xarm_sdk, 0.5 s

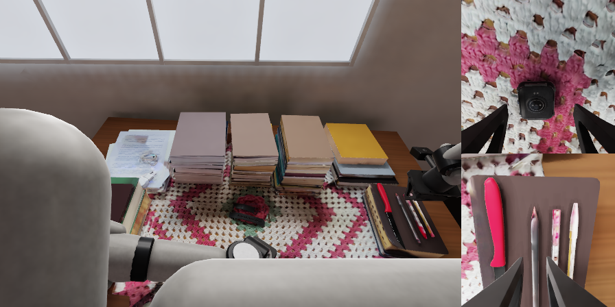R 421 -458 123, 17 -3 -98, -12 -99 1, 21. L 251 2 28, 0 1 -100, -81 59 0, 61. Base. Camera 61 61 672, 69 0 -72, 0 -100 0
right.set_servo_cartesian([421.5, -458.0, 123.1, 179.7, -10.0, -6.8])
right.set_gripper_position(200)
left.set_servo_cartesian([250.7, 1.9, 28.4, 179.8, 0.5, -125.9])
left.set_gripper_position(577)
base.move(0.0, 0.0, 0.0)

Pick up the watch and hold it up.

right.set_servo_cartesian([421.4, -458.1, 123.1, 179.6, -10.1, -6.8])
right.set_gripper_position(214)
left.set_servo_cartesian([251.7, 1.4, 13.6, 179.8, 0.6, -125.8])
left.set_gripper_position(587)
